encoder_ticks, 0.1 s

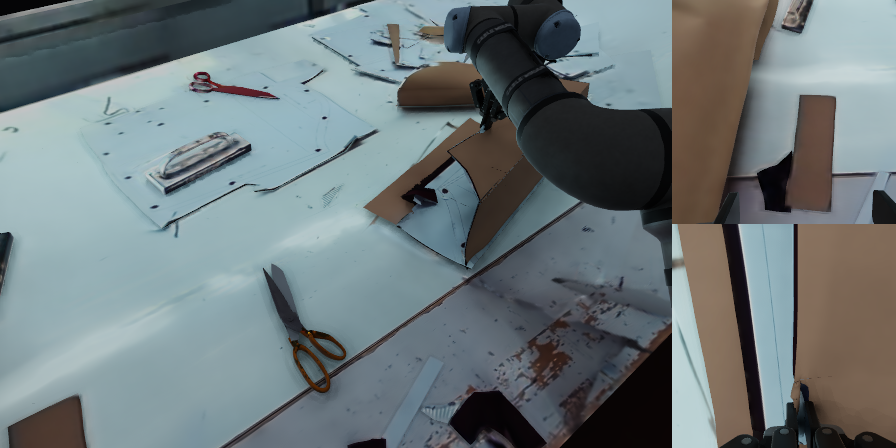R joints -122 -143 -38 -87 94 51, 654 -789 140, 5 5 -100, -99 -13 -6, 9. L joints -45 -53 -110 -85 71 42, 373 307 420, 48 2 -88, -2 -100 -3, 88. Camera 105 53 755, 57 -42 -71, -60 -80 0
663,416,1617,1054,3118,2624,9,1531,1446,793,1082,2858,2525,88

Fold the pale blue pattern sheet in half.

715,319,1678,1122,3119,2698,0,1531,1446,793,1082,2858,2525,88
